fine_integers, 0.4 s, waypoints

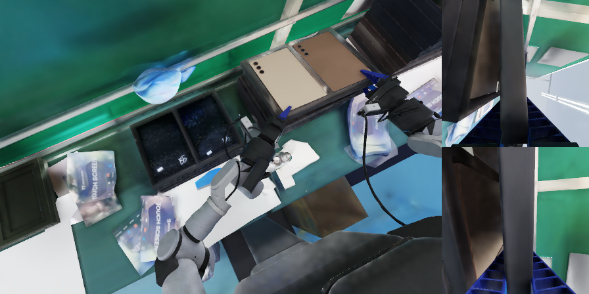R 418 -534 261, 96 17 -21, 21 0 98, 25. L 407 -231 267, 53 -84 -12, 20 -1 98, 25. Camera 267 81 866, 19 -9 -98, -42 -91 0
41823,-53396,26118,12948,14846,12415,2489,40688,-23125,26695,15870,6034,2966,2461

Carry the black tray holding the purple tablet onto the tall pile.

42425,-54567,26566,12734,14666,12426,0,41123,-24089,27244,15730,5881,3067,0
